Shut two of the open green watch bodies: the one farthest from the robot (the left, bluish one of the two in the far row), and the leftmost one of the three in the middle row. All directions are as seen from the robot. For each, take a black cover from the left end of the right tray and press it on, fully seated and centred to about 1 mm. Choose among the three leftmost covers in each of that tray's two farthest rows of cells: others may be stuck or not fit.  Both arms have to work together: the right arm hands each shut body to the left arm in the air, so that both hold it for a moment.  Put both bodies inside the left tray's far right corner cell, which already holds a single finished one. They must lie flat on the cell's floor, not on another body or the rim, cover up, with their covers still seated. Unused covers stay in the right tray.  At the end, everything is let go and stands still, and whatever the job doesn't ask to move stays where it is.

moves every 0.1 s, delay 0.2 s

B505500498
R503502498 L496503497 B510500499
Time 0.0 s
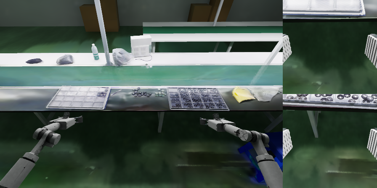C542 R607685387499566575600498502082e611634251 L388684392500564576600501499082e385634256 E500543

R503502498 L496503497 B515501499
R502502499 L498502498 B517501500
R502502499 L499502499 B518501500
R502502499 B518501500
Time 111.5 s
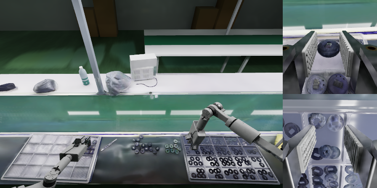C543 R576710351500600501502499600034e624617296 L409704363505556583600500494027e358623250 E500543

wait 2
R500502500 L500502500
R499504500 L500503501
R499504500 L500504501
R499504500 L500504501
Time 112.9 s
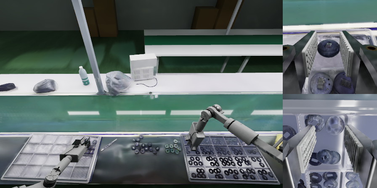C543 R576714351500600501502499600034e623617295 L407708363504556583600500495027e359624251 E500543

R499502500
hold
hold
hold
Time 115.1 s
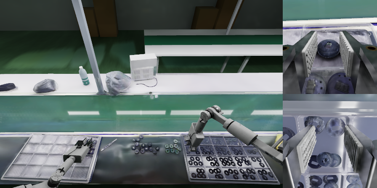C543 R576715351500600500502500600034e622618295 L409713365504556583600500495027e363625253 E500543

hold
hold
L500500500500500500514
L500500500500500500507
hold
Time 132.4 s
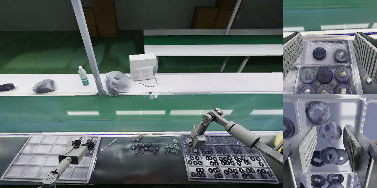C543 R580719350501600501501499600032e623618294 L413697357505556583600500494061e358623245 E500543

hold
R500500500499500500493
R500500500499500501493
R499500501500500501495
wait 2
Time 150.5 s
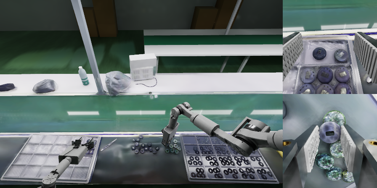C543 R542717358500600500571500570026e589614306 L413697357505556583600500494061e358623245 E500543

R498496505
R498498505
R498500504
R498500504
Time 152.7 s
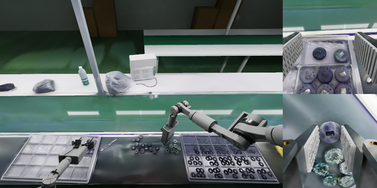C543 R541718361500600500572500570026e587611309 L413697357505556583600500494061e358623245 E500543

hold
R500501500
R500501501
R499502500
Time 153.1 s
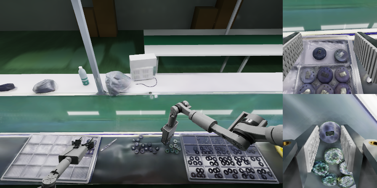C543 R541718361500600500571500570026e587611309 L413697357505556583600500494061e358623245 E500543

hold
hold
hold
hold
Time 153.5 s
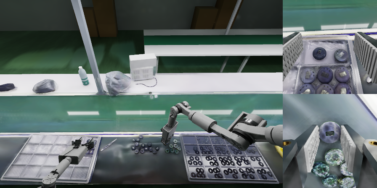C543 R541718361500600500571500570026e586610309 L413697357505556583600500494061e358623245 E500543

hold
hold
hold
R500500500500500500507
R500500501500500500507
R501500500500500500506
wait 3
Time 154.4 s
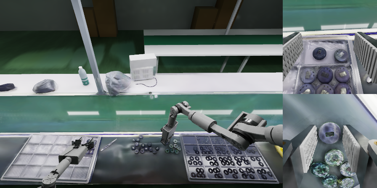C543 R541718362500600500571500570031e586610309 L413697357505556583600500494061e358623245 E500543

R499496501
R499492501
R499495501
hold
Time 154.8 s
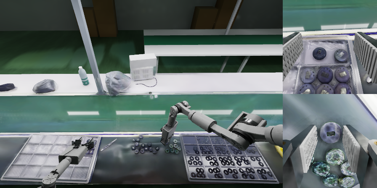C543 R540717361500600500571500570031e586610309 L413697357505556583600500494061e358623245 E500543

hold
hold
R501500500500500500479
R501500500500500500479
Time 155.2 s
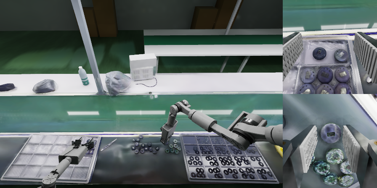C543 R540716362500600500571500570031e586610309 L413697357505556583600500494061e358623245 E500543

R501501500500500500486
R500500500
R500501499
R500503500
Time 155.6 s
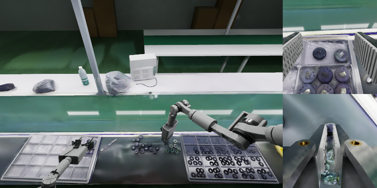C543 R540716362500600500571500570008e587610309 L413697357505556583600500494061e358623245 E500543

R500503500
R500502500
R500502500
hold
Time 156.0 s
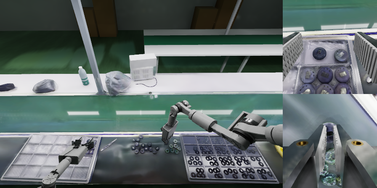C543 R541717362500600500572500570008e586610309 L413697357505556583600500494061e358623245 E500543

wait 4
R500501500
hold
hold
hold
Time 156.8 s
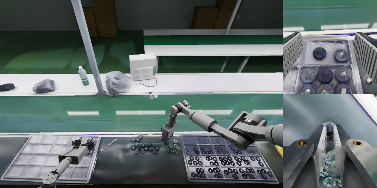C543 R541718362500600500571500570008e586610310 L413697357505556583600500494061e358623245 E500543

hold
hold
R500501500
R500502500
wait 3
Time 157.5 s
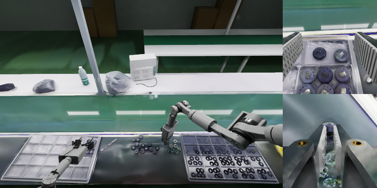C543 R541718362500600500572500570008e586610310 L413697357505556583600500494061e358623245 E500543

hold
R500497500
R500495500
R500497500500500500527
R500499500500500500527
R501500500500500500518
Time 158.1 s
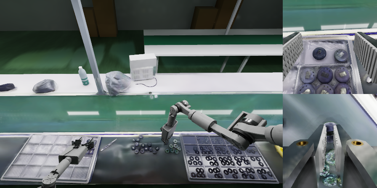C543 R540717362500600500571500570017e586610309 L413697357505556583600500494061e358623245 E500543

hold
hold
hold
hold
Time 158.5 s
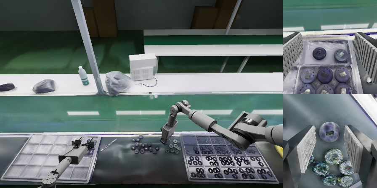C543 R540717362500600500571500570034e586610309 L413697357505556583600500494061e358623245 E500543

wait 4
R500502500
R499504500
R499504500
R499503500
R500503500
R500503500
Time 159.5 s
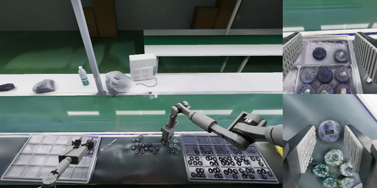C543 R541719361500600500571500570034e586610309 L413697357505556583600500494061e358623245 E500543

R500503500
hold
hold
hold
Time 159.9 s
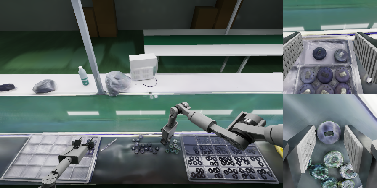C543 R541720362500600500571500570034e585610309 L413697357505556583600500494061e358623245 E500543

R500499499
R501498499
hold
hold
hold
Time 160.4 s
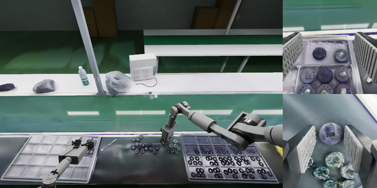C543 R540719362500600500571500570034e586610309 L413697357505556583600500494061e358623245 E500543

hold
R499500501 L500500500500500500484
R498500501 L499500500500500500484
R499500500500500500488 L500500500500500500488
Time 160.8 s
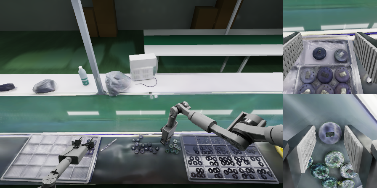C543 R541719362500600500571500570034e586610309 L413697357505556583600500494057e358623245 E500543

R500500500500500500488
R500500501500500500492
hold
hold
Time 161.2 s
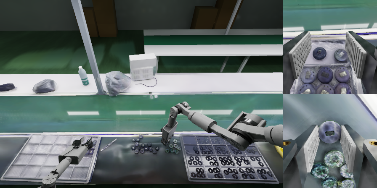C543 R541719361500600500571500570026e586610309 L413698357505556583600500494042e358623245 E500543

hold
R500497500500500500507
R499495500
R500496500
R500496500
R501496501
